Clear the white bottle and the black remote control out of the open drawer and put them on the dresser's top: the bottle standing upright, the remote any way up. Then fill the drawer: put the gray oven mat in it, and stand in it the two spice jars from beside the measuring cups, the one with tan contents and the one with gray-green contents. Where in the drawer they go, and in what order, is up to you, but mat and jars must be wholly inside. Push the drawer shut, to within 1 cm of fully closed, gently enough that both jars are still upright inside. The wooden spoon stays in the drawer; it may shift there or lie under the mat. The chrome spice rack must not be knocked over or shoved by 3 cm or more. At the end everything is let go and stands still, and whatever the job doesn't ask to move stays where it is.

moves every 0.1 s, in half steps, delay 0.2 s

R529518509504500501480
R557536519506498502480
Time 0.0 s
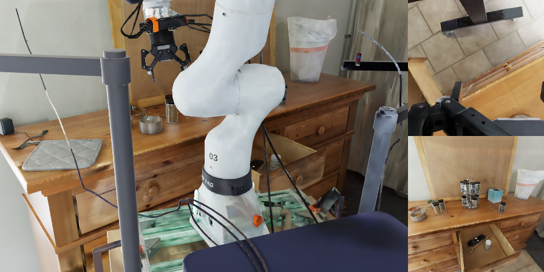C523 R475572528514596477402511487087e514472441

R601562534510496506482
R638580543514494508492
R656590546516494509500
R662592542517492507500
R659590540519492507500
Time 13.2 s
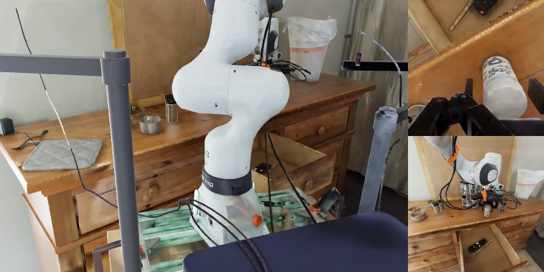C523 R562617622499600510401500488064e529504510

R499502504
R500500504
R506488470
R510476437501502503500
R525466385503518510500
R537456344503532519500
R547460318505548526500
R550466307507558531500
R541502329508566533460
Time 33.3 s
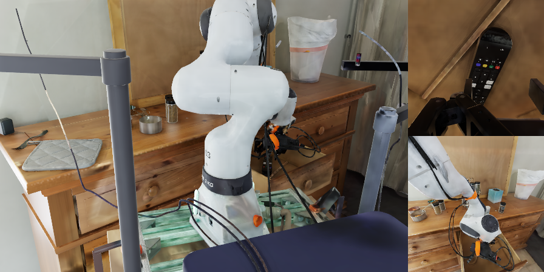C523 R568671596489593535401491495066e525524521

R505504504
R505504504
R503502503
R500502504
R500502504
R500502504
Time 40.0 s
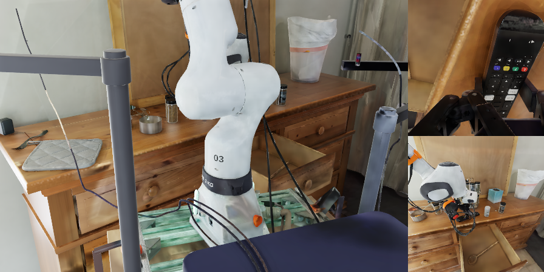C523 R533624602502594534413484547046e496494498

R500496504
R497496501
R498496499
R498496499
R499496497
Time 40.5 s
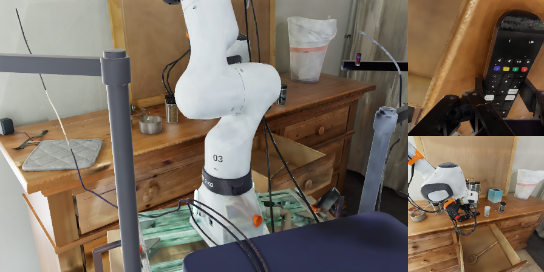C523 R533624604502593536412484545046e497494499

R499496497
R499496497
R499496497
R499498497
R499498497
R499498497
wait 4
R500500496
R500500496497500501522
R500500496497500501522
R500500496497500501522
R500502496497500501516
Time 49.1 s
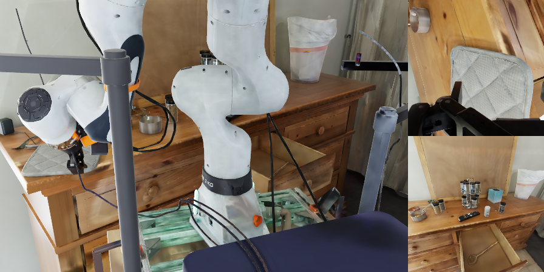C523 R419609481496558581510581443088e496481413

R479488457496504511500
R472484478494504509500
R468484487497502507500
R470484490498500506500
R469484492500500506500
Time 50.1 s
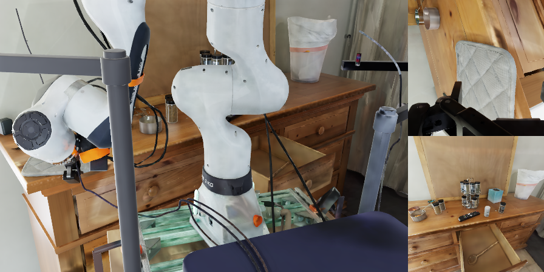C523 R418607472492556583504583444088e497477423

R504502500
R504502500
R504502501
R504502501
R504502501
R504502500
R504502500
R504502501e499500497
R502500505504500500500e495502496
R500500511508502501500e489506489
R499500519514502502500e481510484
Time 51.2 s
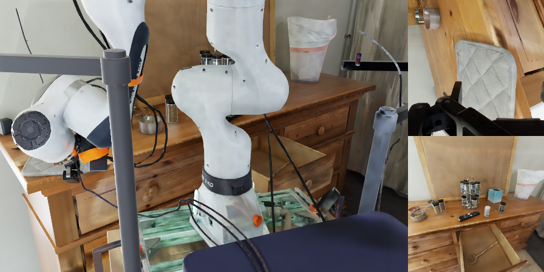C523 R418607472492555583505583445088e496477424

R498500525518502503500e474514479
R494498532523500503500e466520473
R493502534525500502500e457524468
R493508534528500500500e446530463
R495518533528500500500e437536464
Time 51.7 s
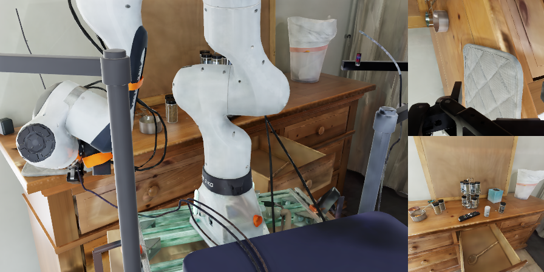C523 R420607476492547588503588453088e492479423

R497530529529498499500e427540466
R501542524525496497500e422544475
R504552517521496496500e419546482
R509560510517496496500e417546492
R509564504513498494500e420544500
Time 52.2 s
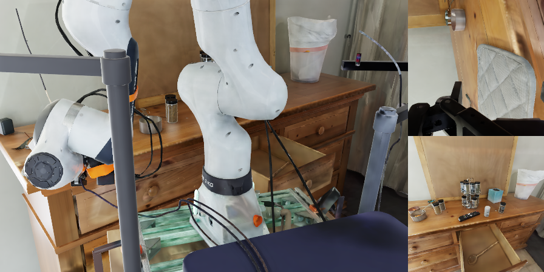C523 R419610480489534594502594466088e483482422

R512566498509498495500e423542508
R511566494504498495500e430540513
R512564492500498494500e438536514
R514558493499500493500e448532511
R515550495499500491500e457528506
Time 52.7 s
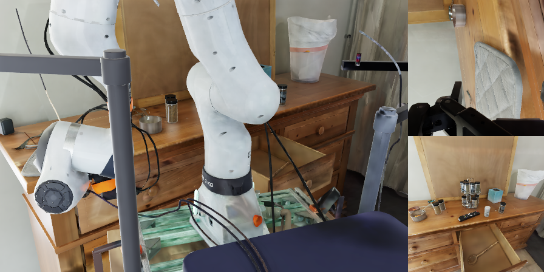C523 R419616479486529595500596471088e474486424

R516542498499502491500e465524501
R517538500499502491500
R518536503500502489500
R518534503500502489500
R518534503500502489500
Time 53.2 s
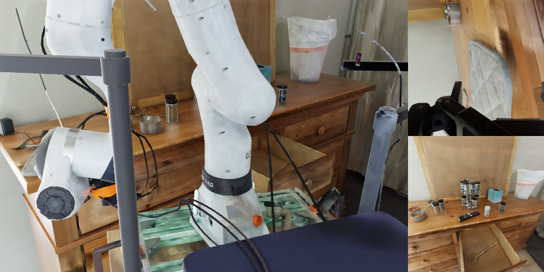C523 R419618478485529595499596471088e470488426

R516532502502502490500
R511524500500502494500
R507516499
R503506499
hold
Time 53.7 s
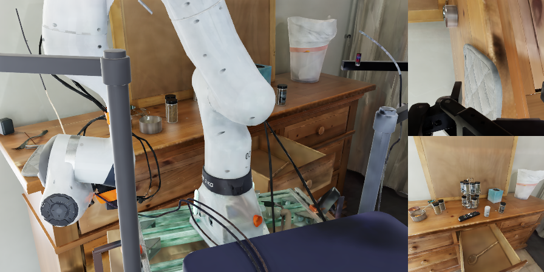C523 R421623478486528595504596472088e468490426

R503496499
R505496498
R505498498
R505496498
R503496497
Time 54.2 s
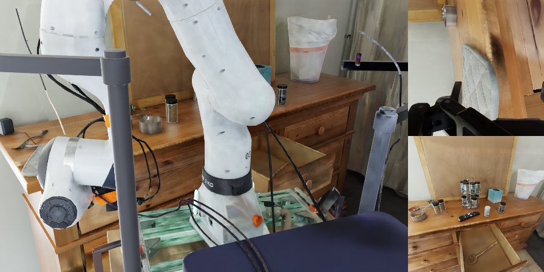C523 R421623478487528595503596472088e467491425

R501496498
R501496498
hold
hold
R504500500
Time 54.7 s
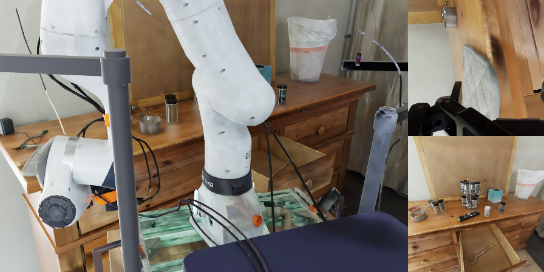C523 R421623478487529595503596471088e467491425

R506500500
R506500502
R504500501
hold
hold
hold
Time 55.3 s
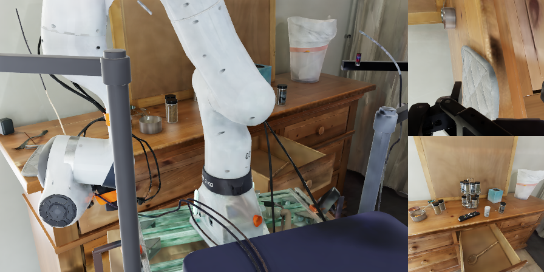C523 R421623478487529595503596471088e467491426

hold
R484504517511498500460
R471508536521498502460
R464508546529498503460
R455512549537498504465
R454512540541496506474
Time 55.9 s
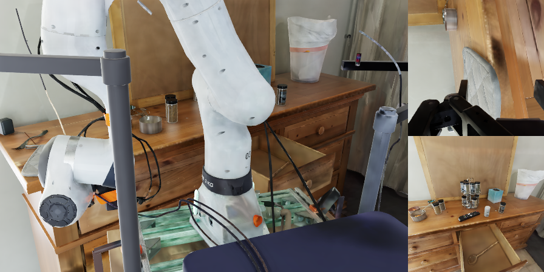C523 R421622481488526596503597474066e466493425

R455512531545496507484
R460512518536494508494
R467512508527492509500
R473508504519492507460
R475502503514494508460
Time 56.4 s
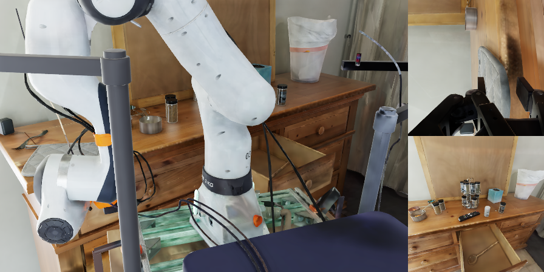C523 R418623486490510599503599490040e458501421

R478498502512494507462
R480498503510494508472
R482502501509494506481
R488506502507496505491
R493504501
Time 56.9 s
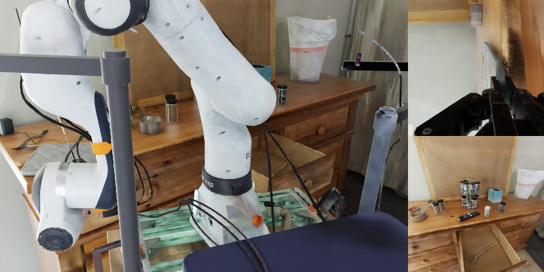C523 R416623486488505599501600495003e456504419

R496502500
hold
R500496500
R502496501
R502496501
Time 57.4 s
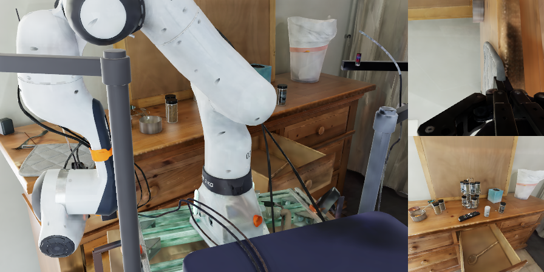C523 R415624486486503599500600497003e454507418

R502496501
R503496499
R503496499
R503496499
R503496499
R503496499
R504498500
R504498500
R506500500
R506500502
R504502501
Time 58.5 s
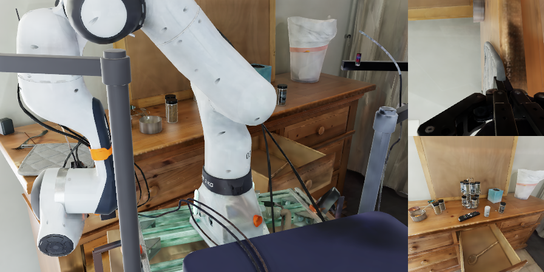C523 R414624486487503599499600497003e455507418

hold
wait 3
R514472503500504500498
R529440507501510503498
R567416531504524510498
R601402556508536518498
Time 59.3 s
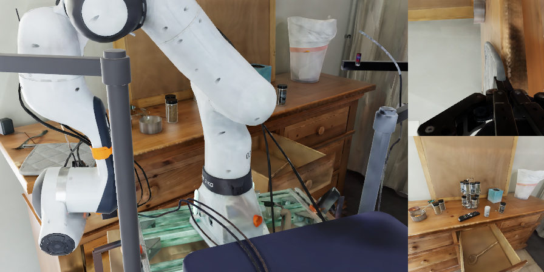C523 R416622487487503599499600497003e456504419

R630404578508548523498
R647410591508556529498
R657420598507560531498
R659426598506562533498
R661434597504566534498
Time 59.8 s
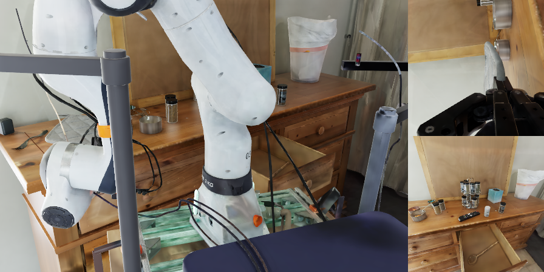C523 R435606500512497599488599504003e463494426

R661440597502568533498
R662448595499570534498
R660456595497570535498
R660470595492572536498
R659482592490574537498
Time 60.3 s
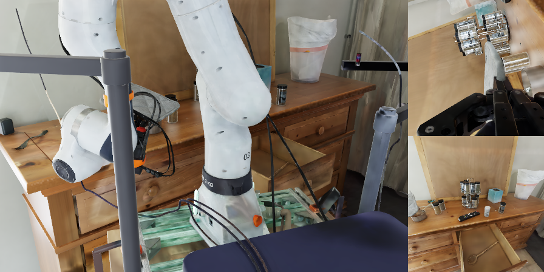C523 R464595520550500587476596514003e471486441

R657492593487576538498
R653496592483576536498
R648498592481576537498
R641496595480574539498
R638492596478570543498
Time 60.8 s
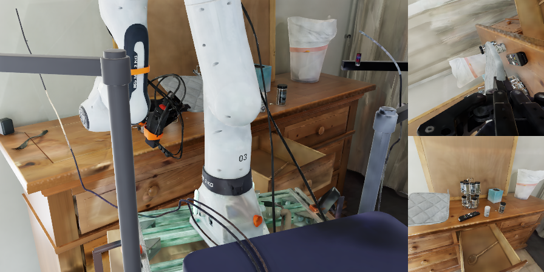C523 R495593538581518556465591521003e484479456

R637488598479568547498
R637484594477562551498
R636480591478558556498
R634476586478552560498
R629474582479546563498
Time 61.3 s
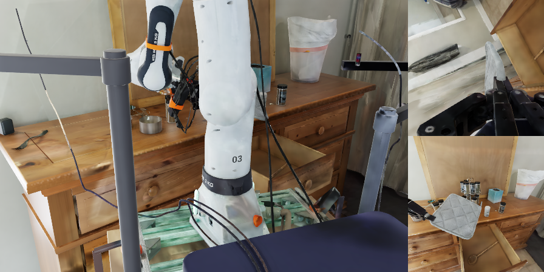C523 R524593554587547514450583525003e497477466

R624470578480540565498
R619468574482536566498
R613466572486530568498
R612468571488526566498
R604480568493524566498
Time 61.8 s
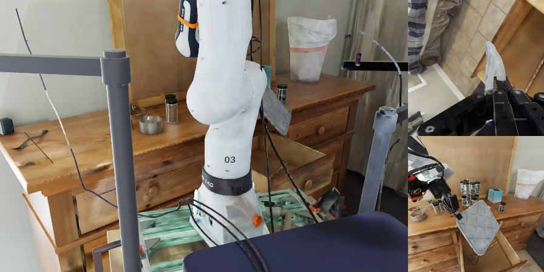C523 R549590562557580482426559530003e508477472

R599492566498524564498
R578518557506524561498
R560538548511526558498
R529566535521528554498
R507584525531530551498
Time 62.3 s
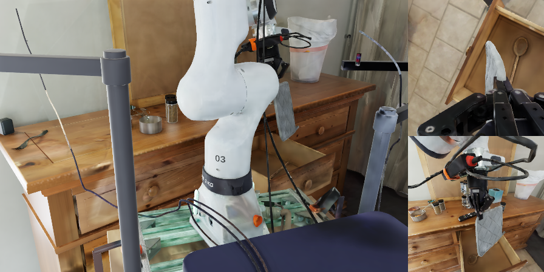C523 R568590568511597479413519545003e513479480

R484602517542532545498
R468618511551534540498
R454630507553536539498
R444636505558536538498
R441634517556534538498
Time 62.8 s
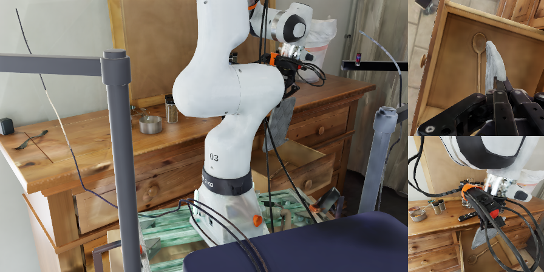C523 R566609569476597505424479562003e519482486

R465600518540526523498
R472608527539524522498
R486580529527516513498
R475604546535518520498
R464628557541518527498
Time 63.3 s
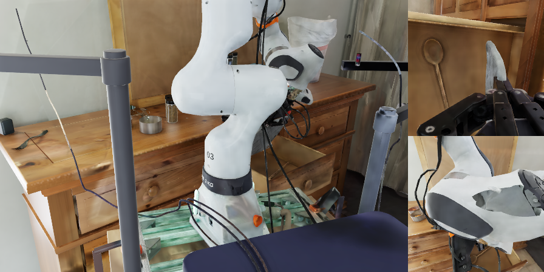C523 R555628570460584537443446561003e523487492

R453644567547518534498
R459654570545516533498
R475638568537514526498
R485616563531512519498
R499580551521508513498
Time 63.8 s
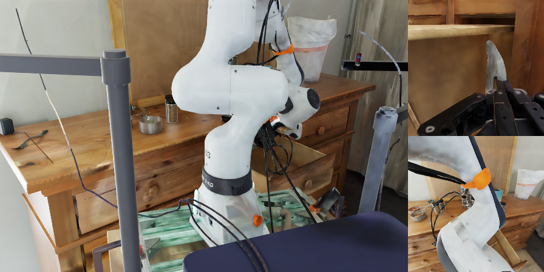C523 R544647576450563560462422549003e529499505

R505548541512506507498
R513526533507504503498
R512514529506504500498
R510512523506504500498
R510514519504504501498
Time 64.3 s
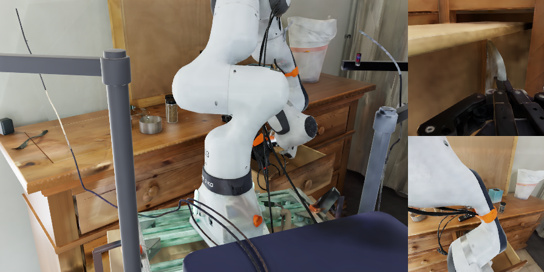C523 R542655580449556565466417544003e533510513

R508516512
R506516507
R503512503
R501506503
hold
